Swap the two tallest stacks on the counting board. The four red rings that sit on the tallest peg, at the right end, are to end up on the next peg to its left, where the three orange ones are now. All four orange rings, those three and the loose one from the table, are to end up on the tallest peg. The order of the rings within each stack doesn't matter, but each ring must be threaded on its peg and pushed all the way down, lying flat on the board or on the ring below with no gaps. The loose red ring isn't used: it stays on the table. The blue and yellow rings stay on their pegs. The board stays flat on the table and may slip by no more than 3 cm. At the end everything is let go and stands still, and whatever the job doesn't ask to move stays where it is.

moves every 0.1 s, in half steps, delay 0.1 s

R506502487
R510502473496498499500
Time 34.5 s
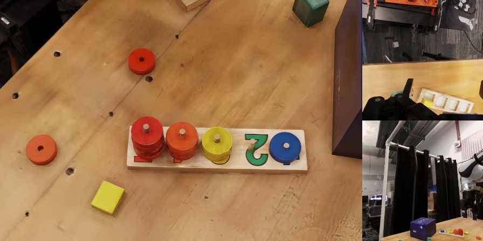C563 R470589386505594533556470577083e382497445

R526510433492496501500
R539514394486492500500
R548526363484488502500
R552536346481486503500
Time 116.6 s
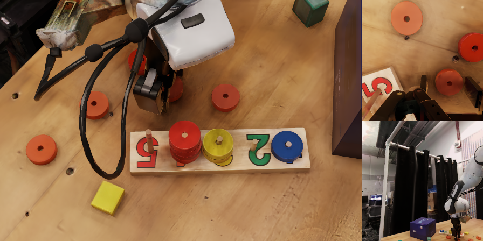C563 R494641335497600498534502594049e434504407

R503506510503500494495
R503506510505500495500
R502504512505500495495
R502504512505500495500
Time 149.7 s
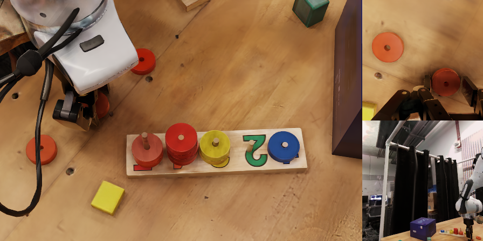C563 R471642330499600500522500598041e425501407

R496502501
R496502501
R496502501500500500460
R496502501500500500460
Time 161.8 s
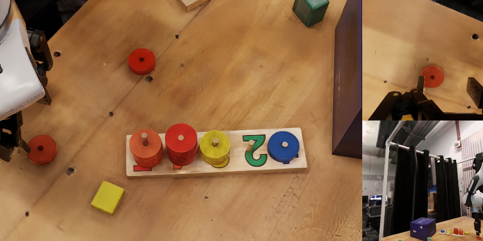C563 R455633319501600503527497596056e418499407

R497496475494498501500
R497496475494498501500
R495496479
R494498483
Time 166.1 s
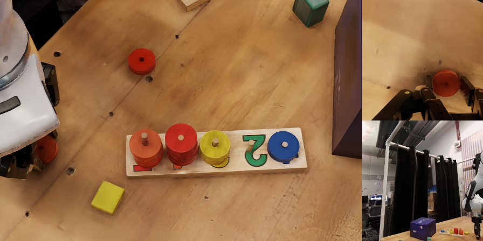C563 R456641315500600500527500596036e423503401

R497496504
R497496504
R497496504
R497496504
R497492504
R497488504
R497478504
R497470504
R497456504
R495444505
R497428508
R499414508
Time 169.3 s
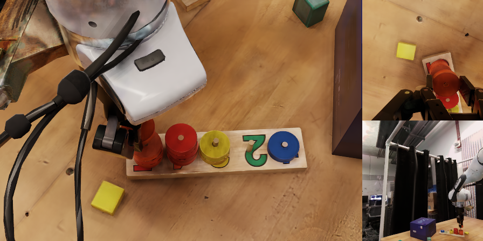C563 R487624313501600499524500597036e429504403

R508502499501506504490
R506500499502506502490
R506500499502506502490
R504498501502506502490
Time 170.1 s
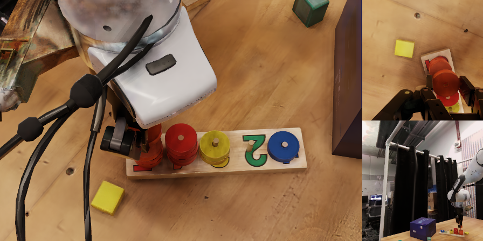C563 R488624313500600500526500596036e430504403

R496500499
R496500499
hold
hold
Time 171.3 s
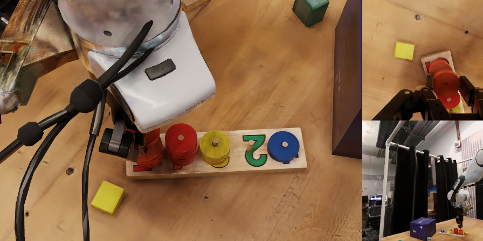C563 R488625313500600501527500596036e431505402

hold
hold
R500504498
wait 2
R500504498
hold
R498504502
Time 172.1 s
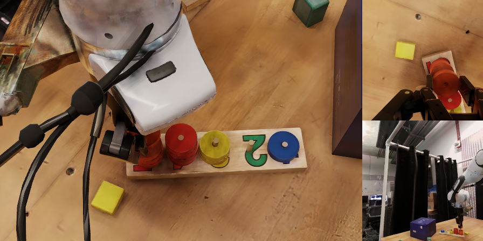C563 R488625313500600500527500596036e431505402

R498504502
R498504502
R498504502
R500504502
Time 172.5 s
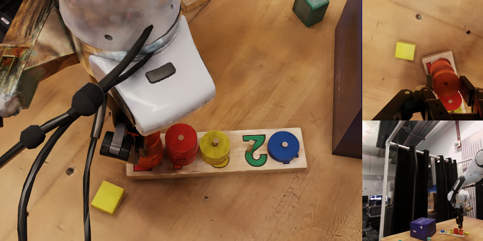C563 R488626313500600500526500596036e431505402

R500506502
R500508502
R500512500
R500516500
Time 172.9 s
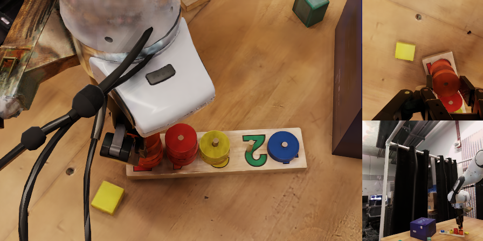C563 R488627313499600500526500596036e431505402

R500518500
R500518502
R500520502
R499516504
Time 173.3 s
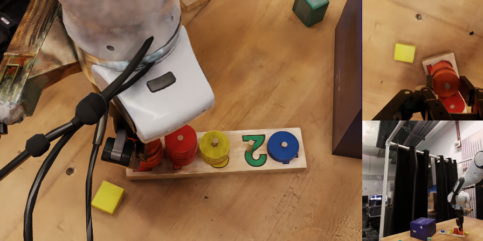C563 R488629313499600500526500596036e432506401

R499512504
R499506504
hold
hold
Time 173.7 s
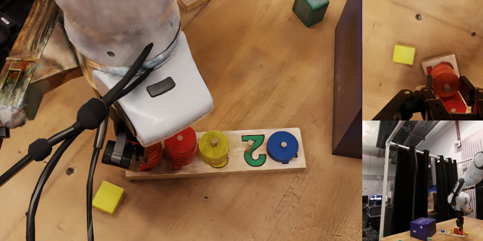C563 R487631313499600500526500596036e433506401

hold
hold
hold
hold
hold
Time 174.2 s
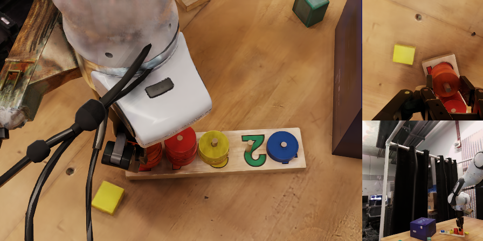C563 R487631313500600500526500596036e433506401

hold
hold
hold
R502500502500500500520
R502500502500500500520
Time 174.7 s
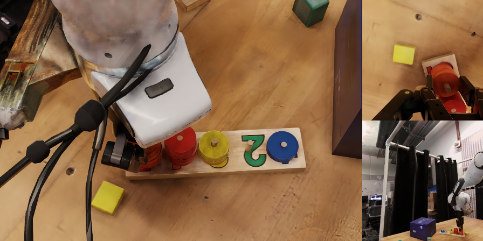C563 R487631313500600500526500596036e433506400

R502500502500500500520
R500496500500500500514
R500488498500502500505
R499482496
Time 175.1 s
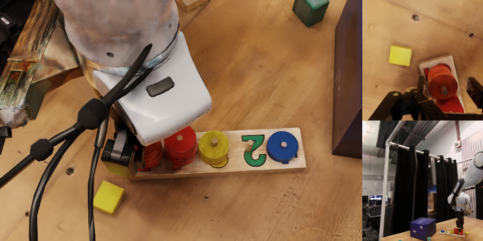C563 R487632314500600500526500597056e433506401

R498474498
R496466499
R496456499
R496450499
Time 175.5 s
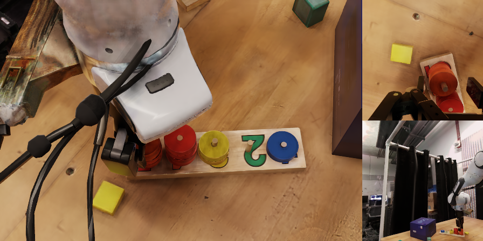C563 R488630313501600500526500597056e432506401

R494432501501502504527
R494418499501502504527
R490408501501502504525
R485404504499502506516
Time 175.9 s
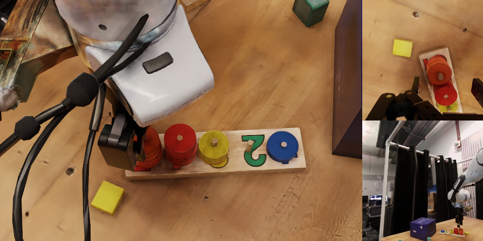C563 R489623314502600500526499597071e429504403

R478420511499502508507
R471438516499502508500
R469462522499502510500
R466478527499504510500
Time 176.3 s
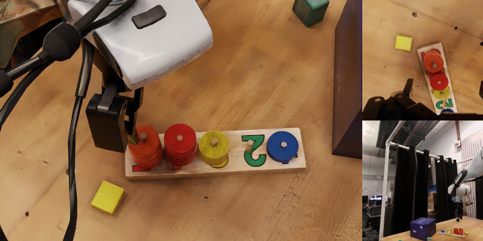C563 R488612315504600500525499597083e425501407

R468488524499504510500
R473490516499504508500
R479490509499504508500
R483490504499504508500
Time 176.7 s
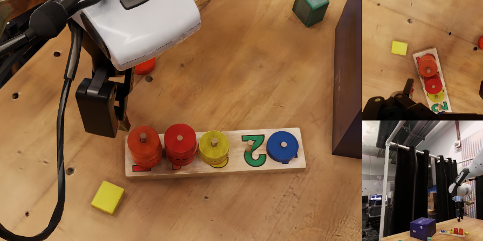C563 R486612318503600501525498597083e423500409

R484490500497504508500
R486490500497504508500
R488490500499504508500
R492492503
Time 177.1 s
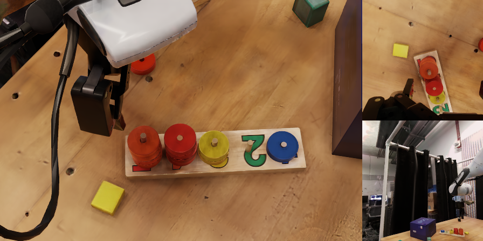C563 R485611318501600500526499597083e422499410

R496494501
hold
hold
hold
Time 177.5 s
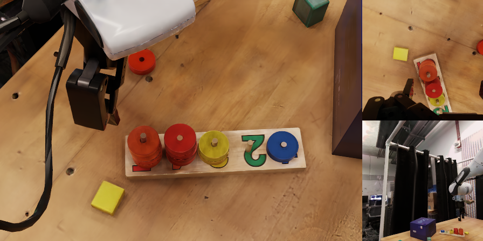C563 R484610319499600500527500596083e422499410

hold
R503500496
R503500496
R503500496
R503502496
hold
hold
R500504498
R500504498
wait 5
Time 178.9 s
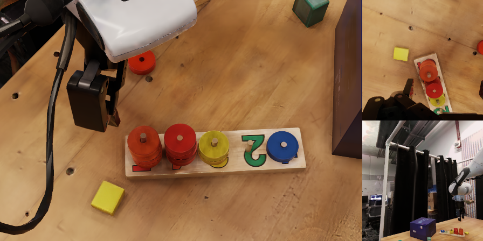C563 R484610318499600500527500596083e422499410

hold
hold
hold
hold
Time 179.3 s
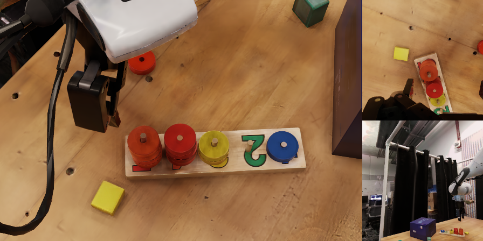C563 R484610318499600500527500596083e422499410

hold
hold
hold
hold
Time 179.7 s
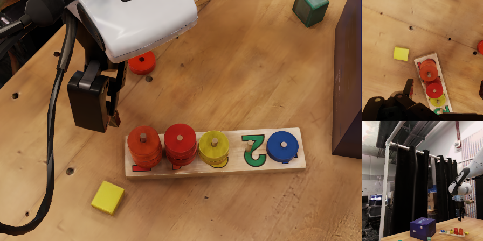C563 R484610318499600500527500596083e422499410

hold
hold
hold
hold
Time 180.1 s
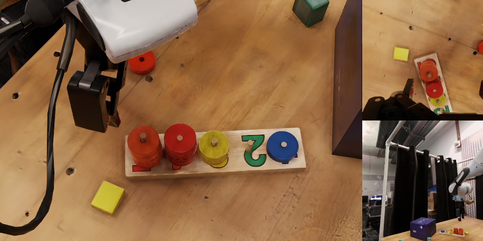C563 R484610318499600500527500596083e422499410

done
